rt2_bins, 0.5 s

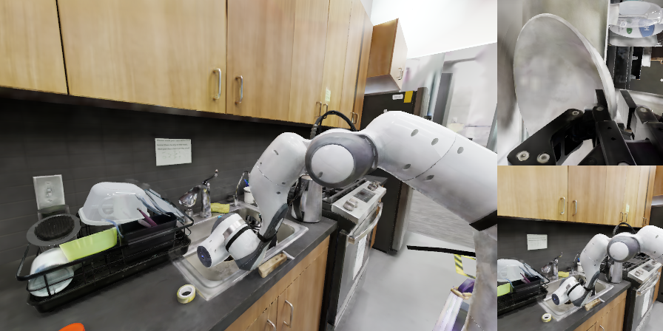R 680 25 137, 37 -92 -13, 6 -12 99, 19. Camera 60 539 558, 79 -58 -17, -59 -81 3

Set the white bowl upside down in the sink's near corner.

0 120 143 119 168 144 129 136
